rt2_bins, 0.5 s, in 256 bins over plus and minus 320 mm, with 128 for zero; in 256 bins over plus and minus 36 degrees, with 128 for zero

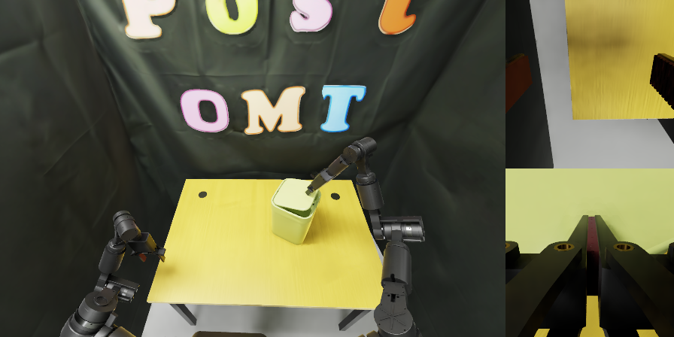R 611 -283 358, 29 23 -93, 61 -79 -1, 0. L 369 459 127, -2 -2 -100, -1 -100 2, 86. Camera -84 -62 1216, 70 4 -71, 3 -100 -3

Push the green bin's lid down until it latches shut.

0 126 124 118 119 137 128 255 128 128 128 128 128 128 0
